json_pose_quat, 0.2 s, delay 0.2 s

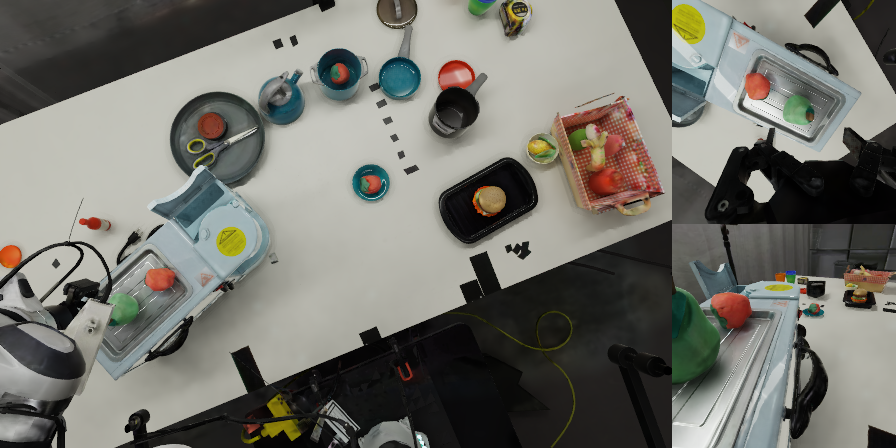R 538 395 340, 0 1 -100, -75 67 0, 88. Camera 462 -56 1141, 8 -3 -100, -39 -92 0
{"arm": {"position": [0.538, 0.395, 0.340], "rotation": [0.003, -0.408, 0.913, 0.003], "gripper": 0.088}}

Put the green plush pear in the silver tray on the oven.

{"arm": {"position": [0.542, 0.397, 0.340], "rotation": [-0.002, -0.408, 0.913, 0.003]}}
